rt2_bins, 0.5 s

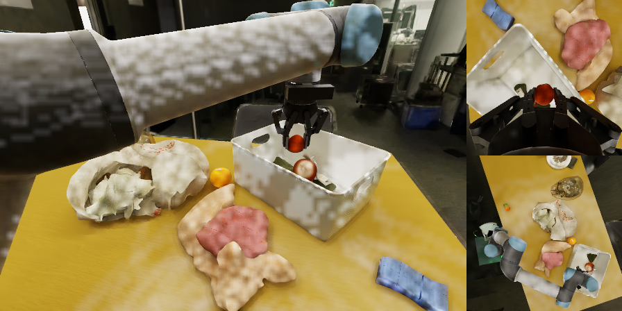R 681 -283 209, 0 0 -100, -33 94 0, 38. Camera 116 -335 470, 81 33 -48, 36 -93 -3

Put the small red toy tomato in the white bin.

0 142 119 48 128 128 150 255
